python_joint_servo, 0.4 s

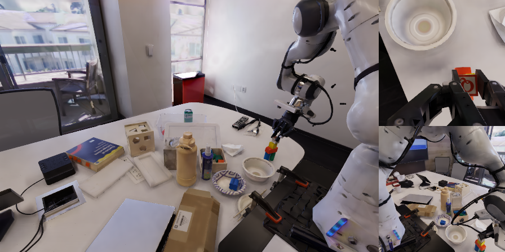R joints -24 40 -32 -116 53 119 20, 352 -360 153, 17 46 -87, 92 -40 -3, 26. Camera 50 533 655, 65 -60 -47, -67 -74 2
arm.servo_j([-0.425, 0.703, -0.551, -2.021, 0.922, 2.084, 0.348])
arm.gripper.move(0.026)

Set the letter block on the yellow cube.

arm.servo_j([-0.430, 0.702, -0.539, -2.004, 0.919, 2.079, 0.325])
arm.gripper.move(0.000)
